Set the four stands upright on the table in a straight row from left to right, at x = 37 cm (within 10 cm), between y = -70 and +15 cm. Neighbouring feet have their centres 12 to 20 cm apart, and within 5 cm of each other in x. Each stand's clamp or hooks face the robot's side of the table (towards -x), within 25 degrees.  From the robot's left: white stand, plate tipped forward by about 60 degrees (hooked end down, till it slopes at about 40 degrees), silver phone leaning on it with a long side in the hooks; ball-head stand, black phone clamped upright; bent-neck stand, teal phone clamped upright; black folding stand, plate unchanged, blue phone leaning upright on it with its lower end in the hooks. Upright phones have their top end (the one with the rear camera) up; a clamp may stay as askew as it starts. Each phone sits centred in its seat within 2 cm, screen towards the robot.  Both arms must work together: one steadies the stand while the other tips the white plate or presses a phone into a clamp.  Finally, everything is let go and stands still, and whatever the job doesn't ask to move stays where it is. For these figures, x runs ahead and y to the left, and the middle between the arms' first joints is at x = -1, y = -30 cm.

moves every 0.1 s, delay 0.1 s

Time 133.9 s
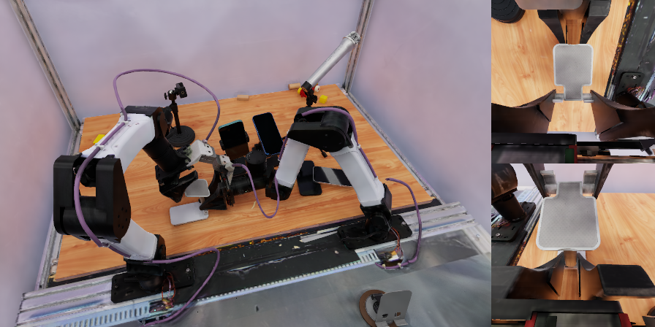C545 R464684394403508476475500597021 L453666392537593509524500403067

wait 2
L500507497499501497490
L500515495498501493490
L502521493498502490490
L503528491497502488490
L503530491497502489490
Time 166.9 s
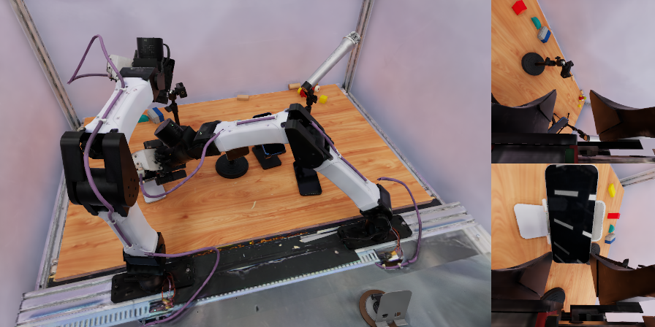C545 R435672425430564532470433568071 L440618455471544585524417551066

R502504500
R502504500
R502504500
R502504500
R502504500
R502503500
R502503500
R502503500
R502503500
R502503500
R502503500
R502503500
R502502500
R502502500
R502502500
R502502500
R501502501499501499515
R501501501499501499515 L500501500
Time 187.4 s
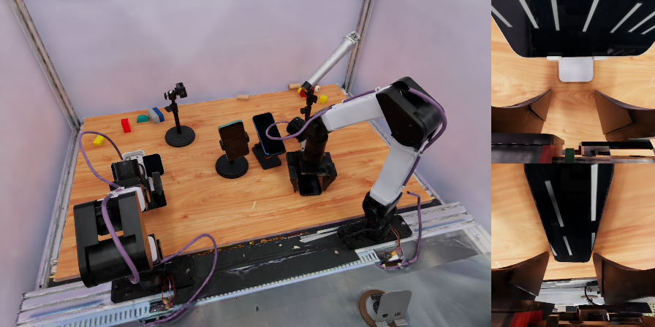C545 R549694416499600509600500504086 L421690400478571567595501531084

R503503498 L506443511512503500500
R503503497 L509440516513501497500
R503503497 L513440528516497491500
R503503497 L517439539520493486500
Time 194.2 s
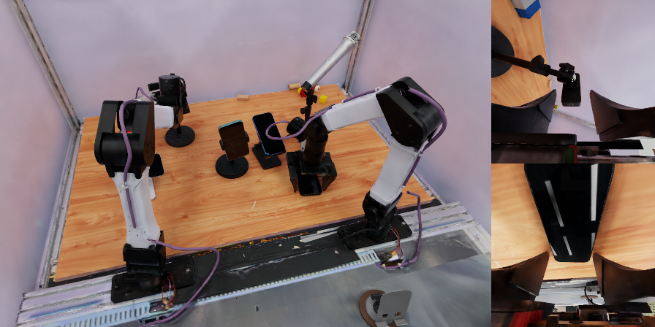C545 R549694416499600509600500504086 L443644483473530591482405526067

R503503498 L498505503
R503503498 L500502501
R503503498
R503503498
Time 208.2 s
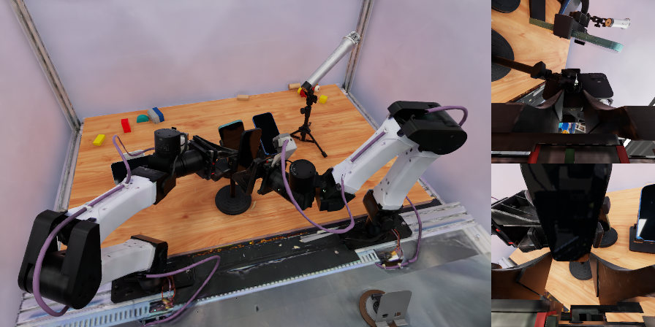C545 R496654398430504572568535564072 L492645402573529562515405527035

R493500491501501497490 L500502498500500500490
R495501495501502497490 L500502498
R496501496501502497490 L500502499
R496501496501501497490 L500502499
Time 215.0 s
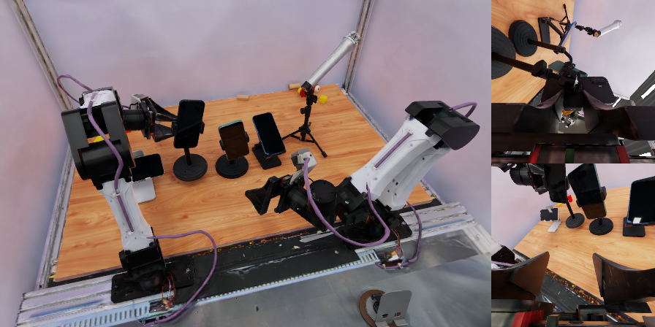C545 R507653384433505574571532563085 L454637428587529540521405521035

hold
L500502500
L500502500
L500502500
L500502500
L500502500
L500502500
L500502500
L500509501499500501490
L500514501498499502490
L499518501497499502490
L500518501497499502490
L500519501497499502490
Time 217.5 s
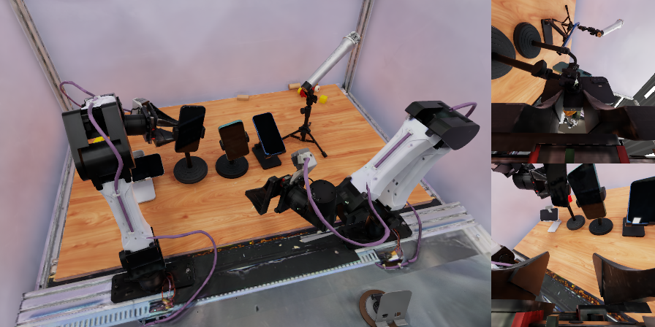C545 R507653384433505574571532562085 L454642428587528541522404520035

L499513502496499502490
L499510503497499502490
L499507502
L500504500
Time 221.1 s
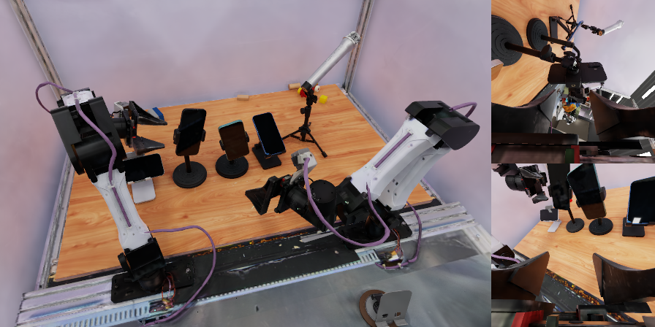C545 R507653384433505574571532562085 L442640423586530540523405523065

hold
hold
hold
hold
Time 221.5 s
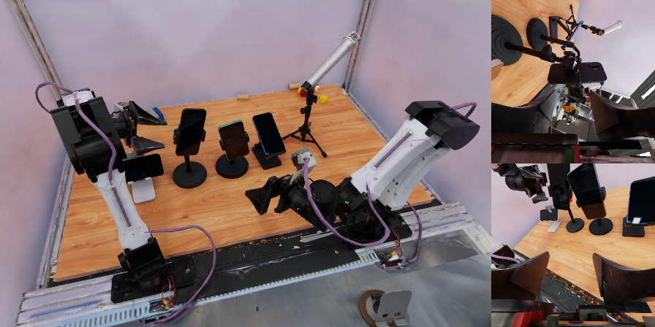C545 R507653384433505574571532562085 L442640423586530540523405523065

hold
hold
hold
hold
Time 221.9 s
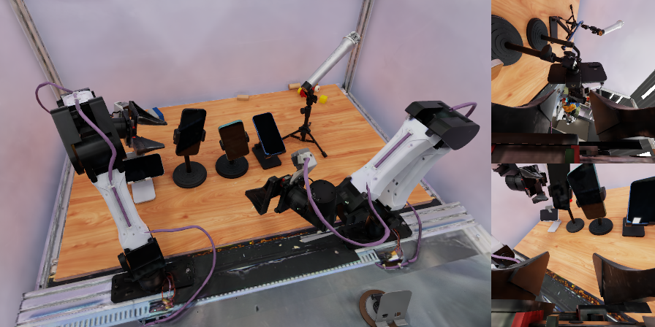C545 R507653384433505574571532562085 L442640423586530540523405523065

hold
hold
hold
hold
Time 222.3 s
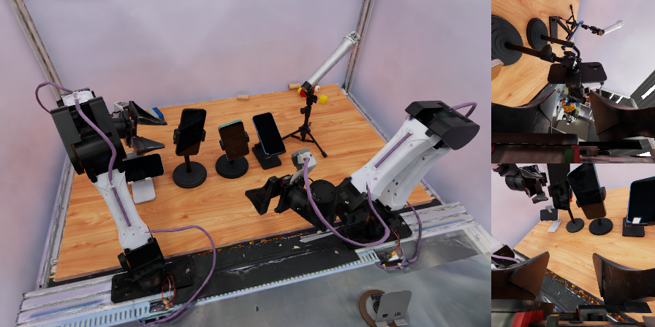C545 R507653384433505574571532562085 L442640423586530540523405523065

done
